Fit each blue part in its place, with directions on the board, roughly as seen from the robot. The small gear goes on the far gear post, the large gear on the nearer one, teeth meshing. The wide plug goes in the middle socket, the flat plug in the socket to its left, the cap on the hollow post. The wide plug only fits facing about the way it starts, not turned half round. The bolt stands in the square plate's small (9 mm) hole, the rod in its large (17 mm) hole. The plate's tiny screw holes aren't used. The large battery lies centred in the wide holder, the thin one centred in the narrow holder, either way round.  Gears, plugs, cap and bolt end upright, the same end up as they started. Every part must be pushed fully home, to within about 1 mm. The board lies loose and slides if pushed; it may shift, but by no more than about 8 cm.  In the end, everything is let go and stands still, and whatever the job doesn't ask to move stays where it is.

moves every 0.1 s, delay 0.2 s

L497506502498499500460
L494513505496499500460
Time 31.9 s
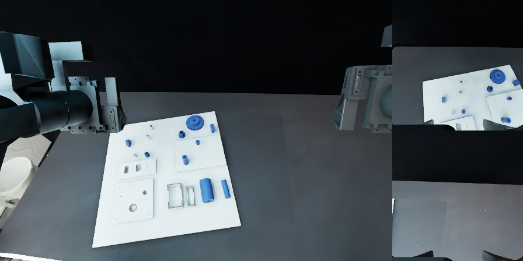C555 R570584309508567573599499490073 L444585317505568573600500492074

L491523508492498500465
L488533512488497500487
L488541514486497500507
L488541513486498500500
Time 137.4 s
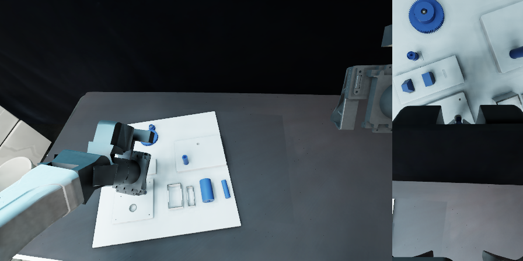C555 R570584309508567574599499490073 L451632293508593535598500479010

L500508498496500501490
L500508500497500501490
L501508502498500501490
L501508504
L500508503501499500490
L499509502502499500490
L499509501504499499490
L499510500505499499490
L500510500
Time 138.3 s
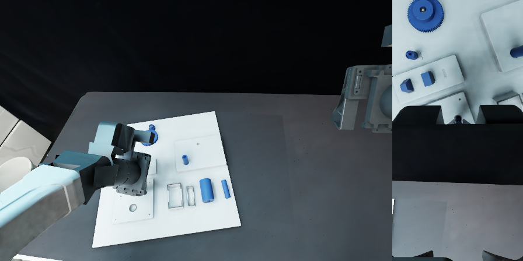C555 R570584309508567574599499490073 L451632293508593537598500479010

L500510500
L500510500
L499510500
L499510500
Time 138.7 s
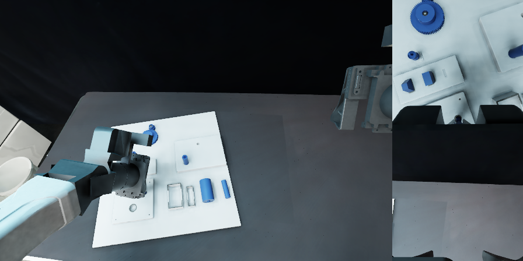C555 R570584309508567574599499490073 L451632293509591540598500479010

L499510500
L499510499
L499510499
L499510498
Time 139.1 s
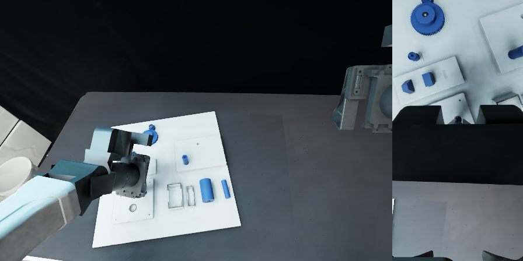C555 R570584309508567574599499490073 L451632293509591541598500479010

L499510498
L499510498
L499510498
L499510498
L500502499500500500490
L501495501502500500490
L501491502504500499490
L501488503505500499490
L500484504503499499490
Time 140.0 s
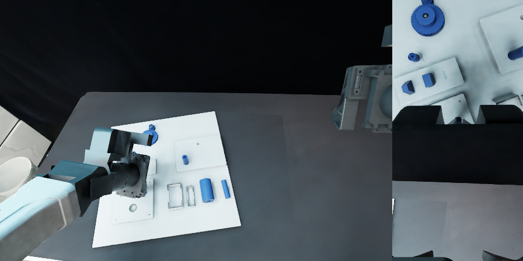C555 R570584309508567574599499490073 L451632293509590542598500479010

L500482503500499500490
L500483502
L500480503497499501490
L500485503
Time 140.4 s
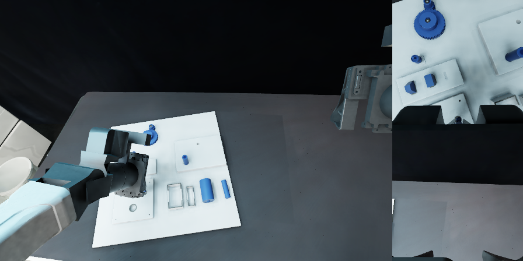C555 R570584309508567574599499490073 L451629293510589544598500478010

L500491501497499501490
L499497499496499501490
L499500498496499501490
L499499499497499501490
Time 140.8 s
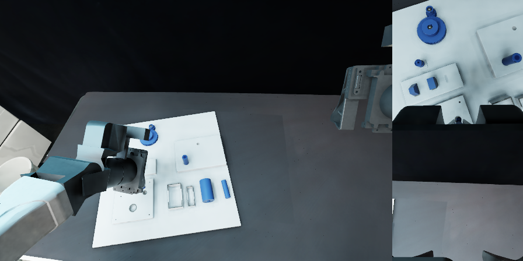C555 R570584309508567574599499490073 L452627294510589544598500478010

L499498499
L499498499
L499498499
L499498499
L499498499
L499498499
L499497500
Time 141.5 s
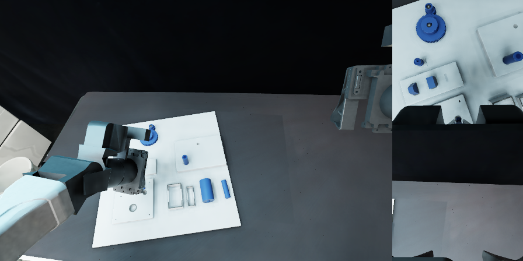C555 R570584309508567574599499490073 L452628294510590543598500478010

L500495502
L500496503
L500498502
hold
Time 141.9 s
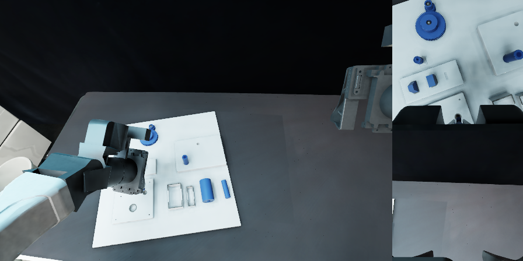C555 R570584309508567574599499490073 L452627294509590542598500479010

hold
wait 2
L499503499498500500490
L499506499497500501490
L499509498496500501490
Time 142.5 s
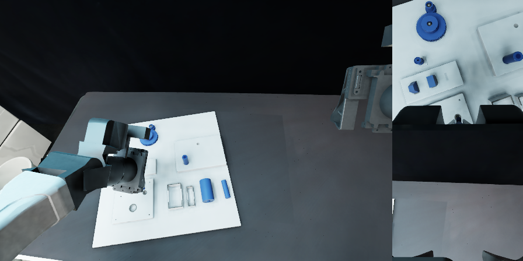C555 R570584309508567574599499490073 L452627294509591541598500479010

L499506499497500501490
L500504500498500500490
L500503501498499500490
L500501501
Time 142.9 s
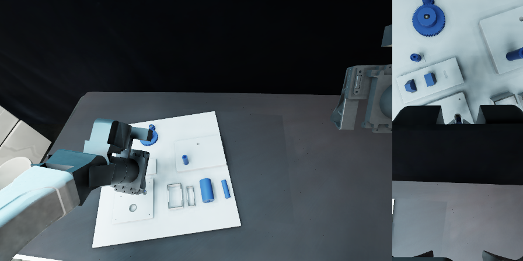C555 R570584309508567574599499490073 L451630293508593537598500479010

hold
hold
hold
hold
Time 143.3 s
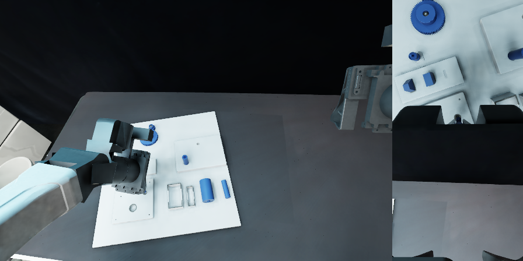C555 R570584309508567574599499490073 L451630293508593536598499480010

hold
hold
hold
hold
hold
hold
hold
L499500500
L499500501
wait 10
L500502499499500500490
L500504498498500501490
L500506497497500501490
L500508496496500501490
L500508496496500501490
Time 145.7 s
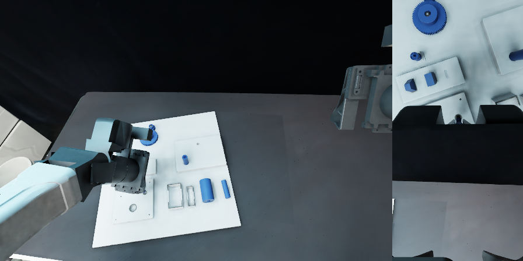C555 R570584309508567574599499490073 L451631293508593535598499481010

L500508496496500501490
L500508496496500501490
L500509496495500501490
L500508496496500501490
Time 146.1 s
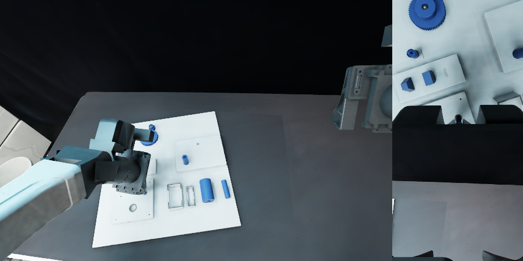C555 R570584309508567574599499490073 L451632293507594532598499481010

L500508495496500501490
L500508496497500500490
L501507499499500500490
L501506501
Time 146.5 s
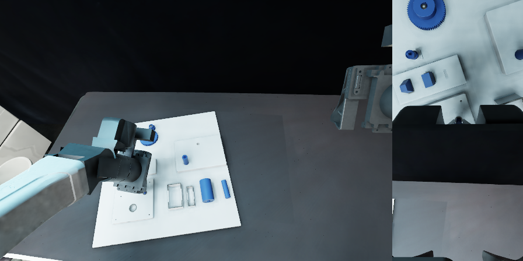C555 R570584309508567574599499490073 L451633293506595531598500481010

L501505503501500500490
L501504501504501499490
L501505500507501499490
L500505499510502498490
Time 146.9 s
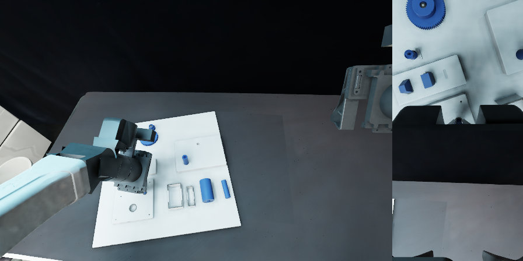C555 R570584309508567574599499490073 L451633293506595531598500481010

L500505497511502498490
L500504498509502498490
L500504499505502499490
L500504499503501500490
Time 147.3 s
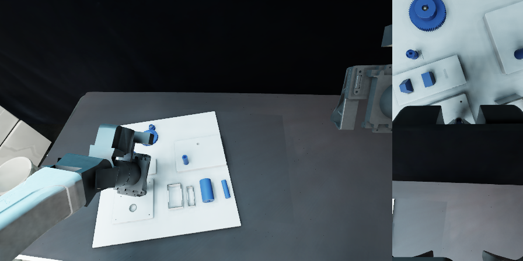C555 R570584309508567574599499490073 L451634293508592538598500480010

L500504499
L500504499
L500504499
L500503499
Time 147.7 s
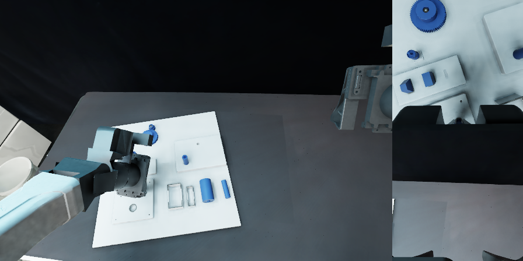C555 R570584309508567574599499490073 L451634293508592539598500480010

hold
hold
hold
hold
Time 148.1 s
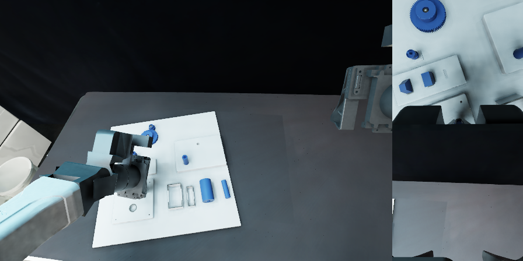C555 R570584309508567574599499490073 L451635293509591541598500480010

hold
L500496499500500500522
L501492499500500500522
L501483499500500500520
L502476499
L504468500
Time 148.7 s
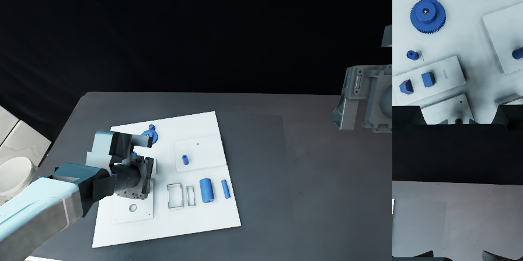C555 R570584309508567574599499490073 L451634293509590542598500479032

L506462502
L510460503
L511461500496499501500
L517468502495502501500
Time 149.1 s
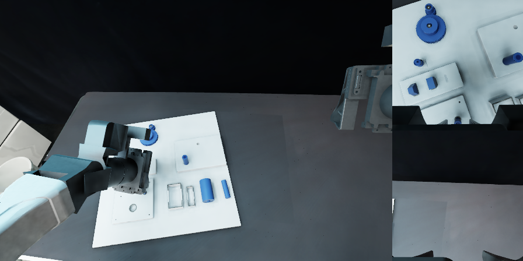C555 R570584309508567574599499490073 L453624296510589544598500478032

L522475504494506502500
L525487506493508502500
L527495507492508503500
L527498509493509502500
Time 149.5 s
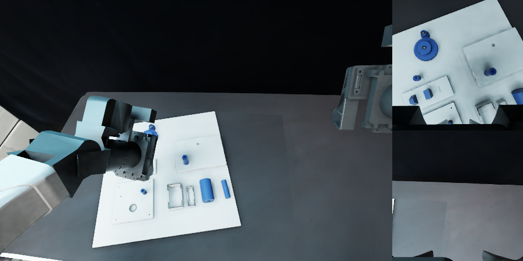C555 R570584309508567574599499490073 L460615300514588545596500471032

L528498511494509502500
L528499512495510502500
L528501513496510502500
L526507511496508502500
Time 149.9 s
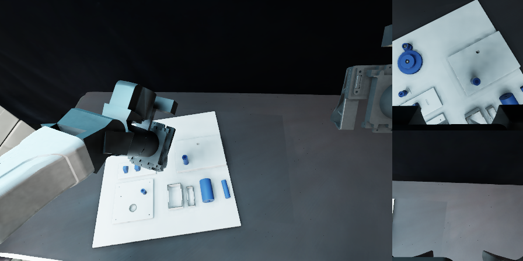C555 R570584309508567574599499490073 L469615305516590541593500462032

L522511509496506501500
L520511509497504500500
L515506509499503499500
L515504511
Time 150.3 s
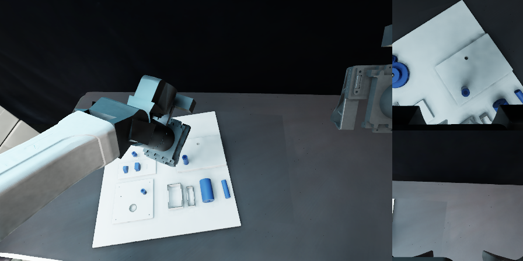C555 R570584309508567574599499490073 L474619307517592536590501456032

L514503511
L513506510
L513507508
L512507507
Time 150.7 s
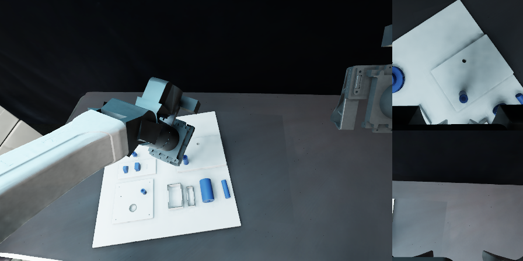C555 R570584309508567574599499490073 L476621309517592536589501455032

L512508506
L511509505
L509508504
L508506502
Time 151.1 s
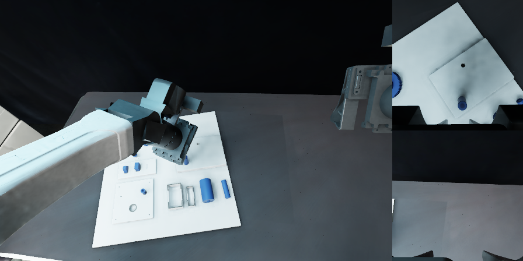C555 R570584309508567574599499490073 L477622311518591537589501455032

L507505501
L506505500
L506505499
L506505499
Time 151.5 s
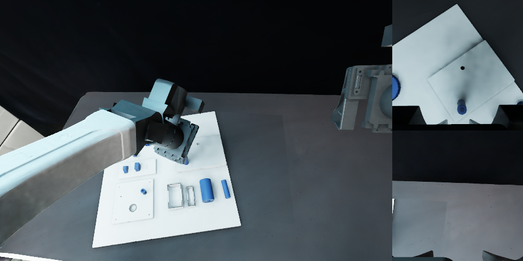C555 R570584309508567574599499490073 L478623311519591538589501454032

L505503499
L504500501
L503496502
L503496501
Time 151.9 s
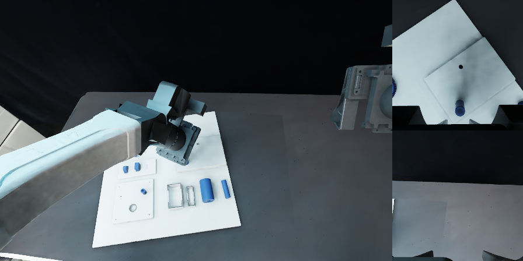C555 R570584309508567574599499490073 L479625311518592536589501454032

L502498499
L500500497
L500501497
L499501497
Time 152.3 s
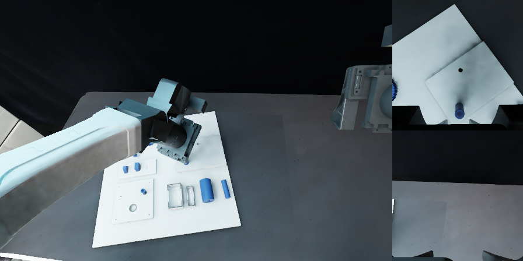C555 R570584309508567574599499490073 L479624312519591537589500454032

L499501497
L499501498
hold
hold
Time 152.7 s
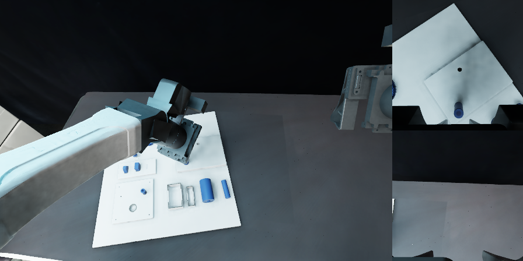C555 R570584309508567574599499490073 L479624312519591536589500454032

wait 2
L501505502
L503509503
L504513505
L504514507
